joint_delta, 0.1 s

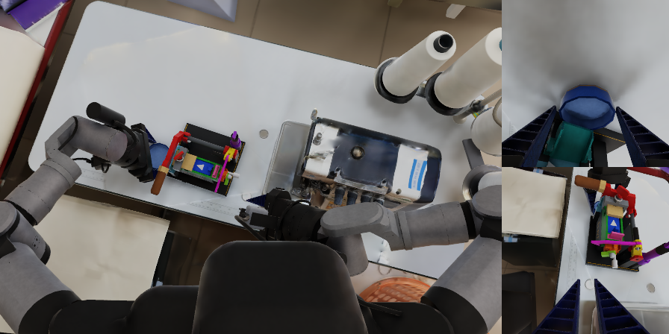R joints -58 -60 95 -134 -3 38 -50, 240 4 140, 28 68 -67, 96 -20 20, 21. L joints -42 56 -56 -75 81 56 -33, 381 255 21, 5 -20 -98, 98 20 1, 83. Camera 145 -1 1159, 18 0 -98, 0 -100 0

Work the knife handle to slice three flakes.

R500500500500500500500501 L510546512437506497514501
